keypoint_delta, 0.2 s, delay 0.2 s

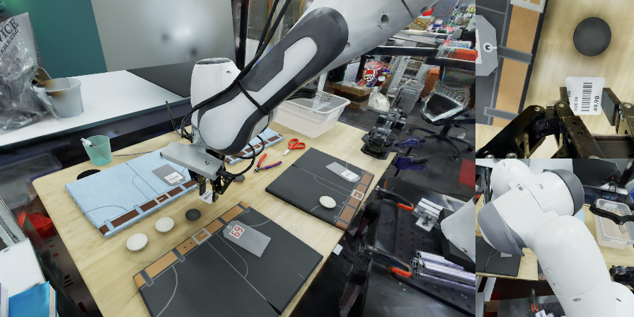R -46 438 467, -2 100 -1, -86 -1 50, 39. Camera 481, 4 56 83, 100 -7 0

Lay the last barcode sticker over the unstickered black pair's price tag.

R535456466469500521536501482
